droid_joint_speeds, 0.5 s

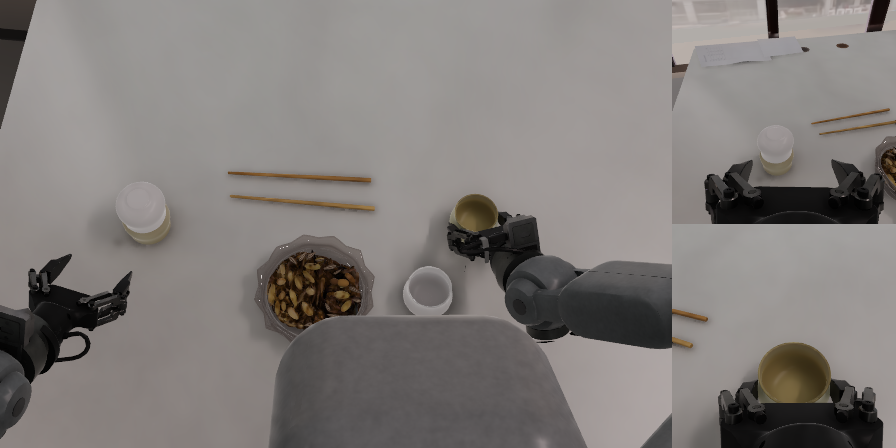R joints 17 41 -102 92 103 10 25, 576 -219 32, 68 18 -72, 26 -96 0, 75. L joints 110 -27 -55 -125 -59 26 -5, 423 326 219, 78 -23 -58, -29 -96 -1, 89. Camera -45 6 1373, 42 0 -91, -1 -100 0

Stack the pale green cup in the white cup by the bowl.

[0.40, -0.34, -0.22, 0.34, -0.60, -0.28, -0.59, 0.61, -0.84, 0.12, 1.03, 0.47, 0.03, -0.37, -0.09, 0.00]
